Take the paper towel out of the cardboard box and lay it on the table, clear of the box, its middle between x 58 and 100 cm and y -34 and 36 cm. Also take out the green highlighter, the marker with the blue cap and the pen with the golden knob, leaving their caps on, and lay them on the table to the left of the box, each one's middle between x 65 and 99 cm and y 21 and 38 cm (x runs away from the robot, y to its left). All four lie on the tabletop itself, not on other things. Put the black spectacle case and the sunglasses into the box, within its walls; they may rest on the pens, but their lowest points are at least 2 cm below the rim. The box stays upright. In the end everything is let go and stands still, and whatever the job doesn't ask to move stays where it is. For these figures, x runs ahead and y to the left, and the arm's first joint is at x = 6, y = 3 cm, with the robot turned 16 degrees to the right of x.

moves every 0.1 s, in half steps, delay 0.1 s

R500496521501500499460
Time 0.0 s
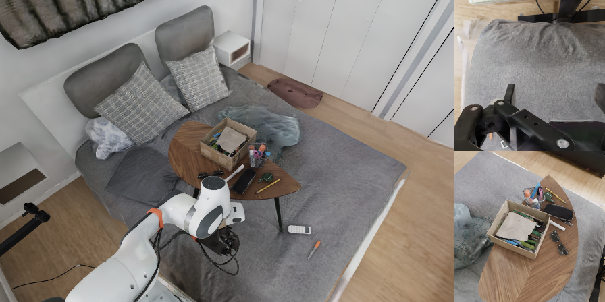C550 R496749336506598481419516556089e422657254

R499494544503500500460
R501488585507500499460
R499482622508500500469
R498478654510502499479
R497476674508502500488
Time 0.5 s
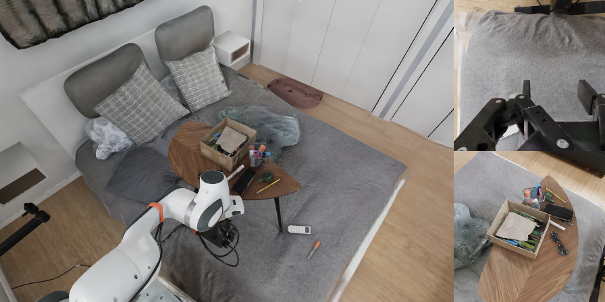C550 R496747346508599485418515556052e426654259

R500476686510502502500
R501476690510502502500
R502478691511502503500
R501478693511502503500
R501476693511504503500
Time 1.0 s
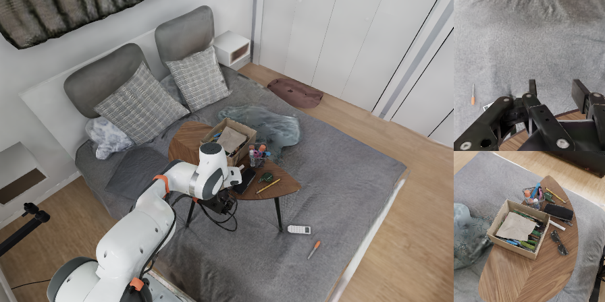C550 R496743377509599492418512556045e437649276

R500476695513504502500
R500476695513504502500
R500476695513502502500
R502480694511502501500
R505482694510502499500
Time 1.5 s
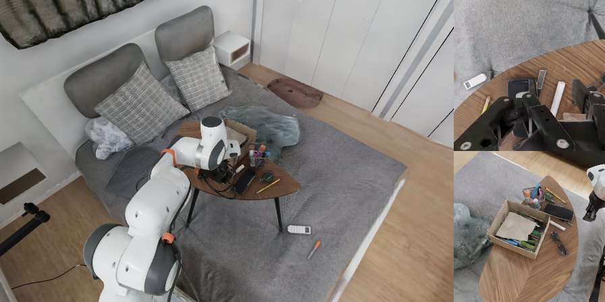C550 R495738409508600501418507556045e449649297

R508486694510502499500
R509488696510502499500
R509492693510502499500
R509494693509504498500
R507498679507504499500
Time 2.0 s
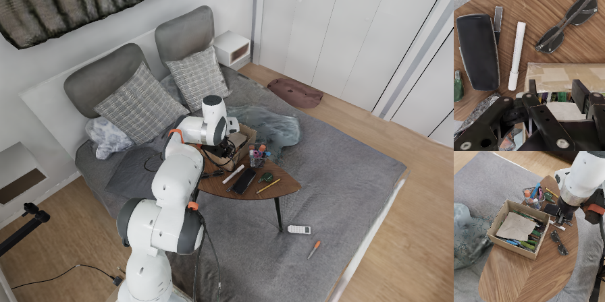C550 R495736442509599510417502556045e459657319

R508498668506504497500
R509500636504504499500
R511498611
R512496573
R510494544
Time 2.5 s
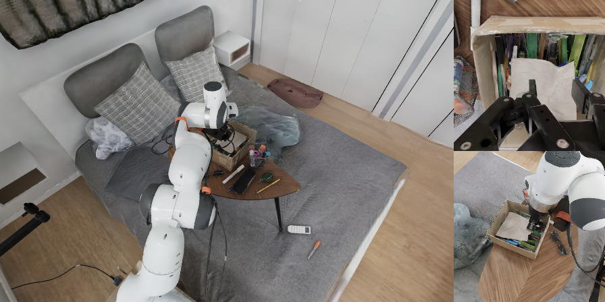C550 R495737467508599514417499556045e465671338

R509492522
R507490510
R505490503
R504492502
hold
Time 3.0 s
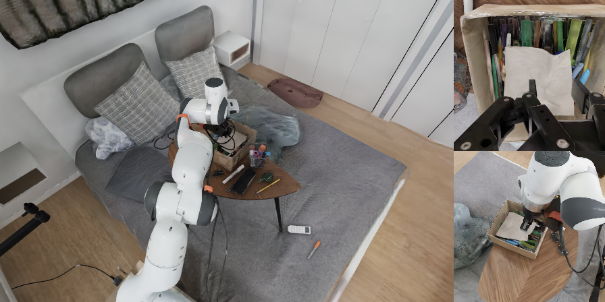C550 R495736471509599514418499557045e465677344

hold
hold
hold
hold
hold
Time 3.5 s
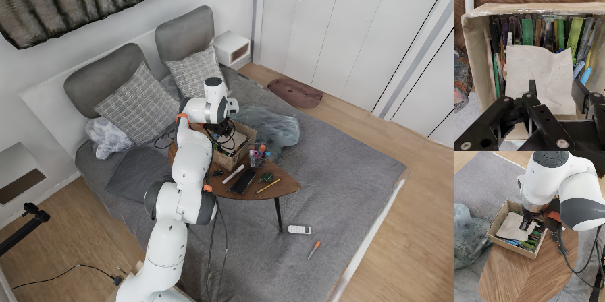C550 R496736471510599513418500557045e465678345

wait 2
R504518507504500499500
R508536517
R515562529507500496500
R522584539509500495500
R522592542509500495500
R520590541509500495500
R515572532507500496500
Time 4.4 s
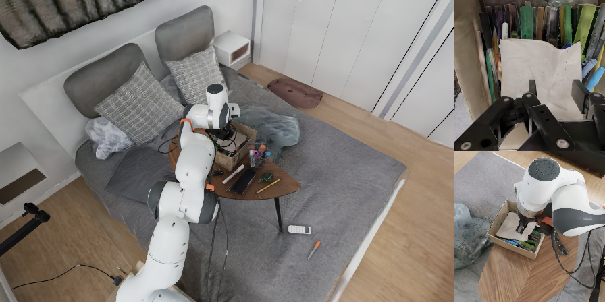C550 R499747476512598516418500558045e466681347

R510554523506500497500
R506538516
R506530513
R505518512
R504510510
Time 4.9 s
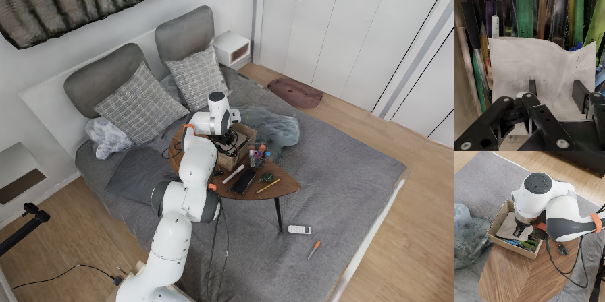C550 R501757479512598517418501557045e467686350

R502504509
R502502509
R502502509504502499460
R502502509504502499460
R501504504503500500460
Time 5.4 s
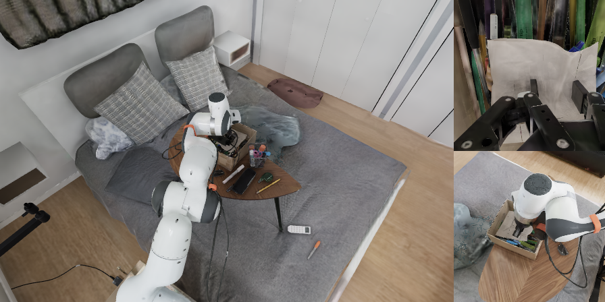C550 R501758480513598517418500558038e467686350

R501506501501500499468
R501506499500500500477
R499506499500500500479
R500506497500500500479
R500506497500500500479
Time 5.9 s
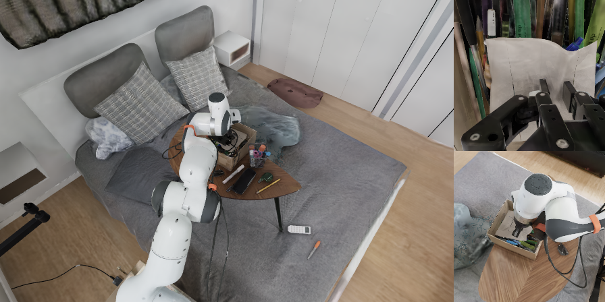C550 R501757481513597519418500558022e467686350

R499506496
R499506496
R499506496
R499504496
R499504496
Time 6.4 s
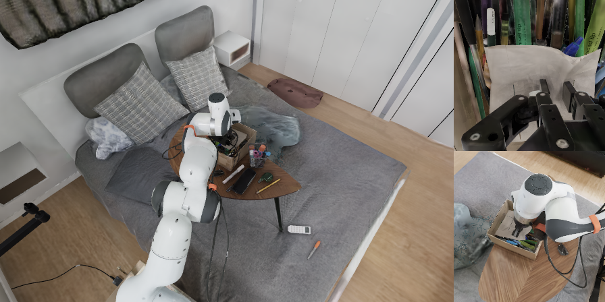C550 R501758481513597519418500558021e467686350

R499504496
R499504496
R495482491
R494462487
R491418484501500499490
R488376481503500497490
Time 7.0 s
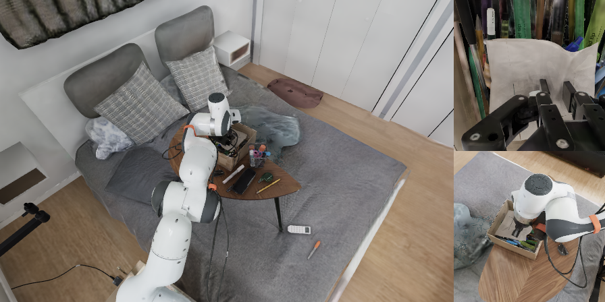C550 R501757481513597519418500558021e467685350

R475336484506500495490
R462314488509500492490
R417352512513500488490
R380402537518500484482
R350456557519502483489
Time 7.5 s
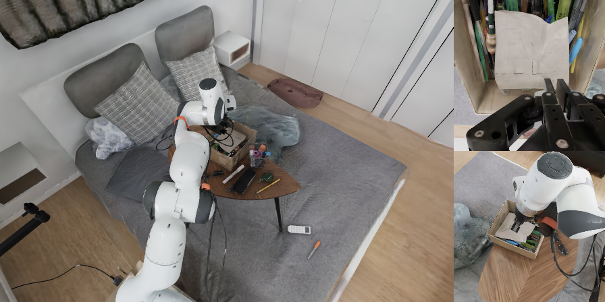C550 R495733483518594528418499557007e463678346

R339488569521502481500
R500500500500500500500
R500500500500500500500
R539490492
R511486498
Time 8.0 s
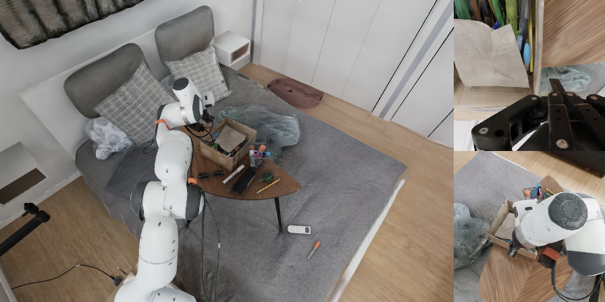C550 R478732489525591533419501559000e455677347

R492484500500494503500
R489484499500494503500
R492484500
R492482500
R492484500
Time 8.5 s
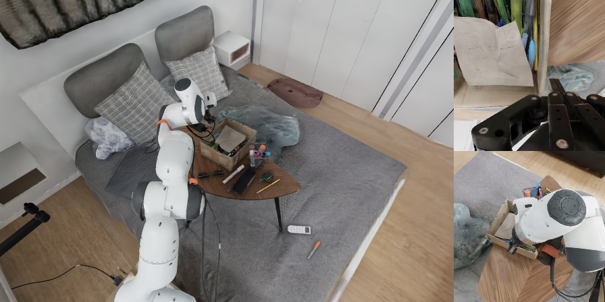C550 R480732489525591533419501559000e455677347

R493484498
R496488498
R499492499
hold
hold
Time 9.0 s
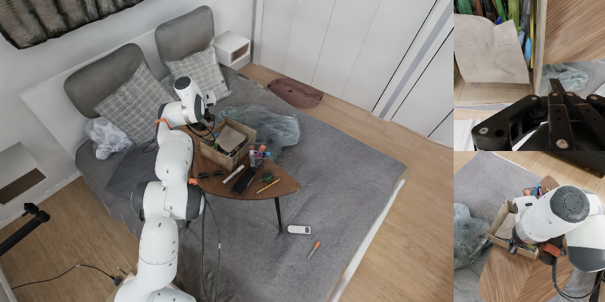C550 R478730489524591534418500557000e455677346

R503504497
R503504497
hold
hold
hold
